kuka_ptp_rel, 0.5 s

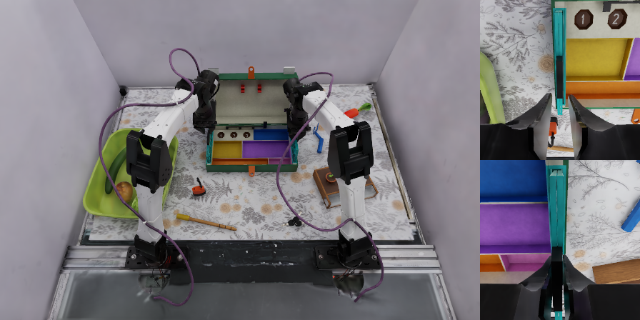R joints 18 125 109 -63 3 18, 415 -164 87, 20 -1 -98, 0 -100 1, 7. L joints -21 119 111 -64 -7 -19, 417 155 143, 34 1 -94, -1 -100 -1, 20. Camera -209 11 972, 51 3 -86, 1 -100 -3

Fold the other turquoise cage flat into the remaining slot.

R: PTP_REL {A1 -0.01, A2 -3.32, A3 -6.06, A4 5.17, A5 0.78, A6 0.26}
R: GRIP(0.0)
L: GRIP(20.5)
